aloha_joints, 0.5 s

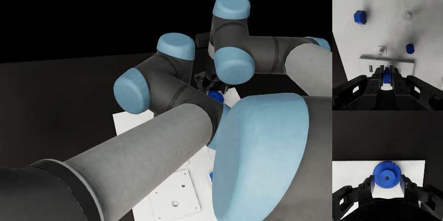R joints -184 -52 84 -121 -90 -18, 701 -162 55, 0 0 -100, 24 -97 0, 45. L joints -218 -58 92 -108 -96 -51, 525 -17 48, -28 8 -96, 23 -96 -15, 12. Camera 153 -10 755, 57 -1 -82, -2 -100 0
[-3.801, -1.014, 1.606, -1.881, -1.676, -0.897, 0.14, -3.209, -0.911, 1.463, -2.119, -1.576, -0.311, 0.53]

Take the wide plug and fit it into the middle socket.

[-3.802, -1.009, 1.603, -1.879, -1.676, -0.899, 0.00, -3.209, -0.911, 1.463, -2.119, -1.576, -0.311, 0.53]
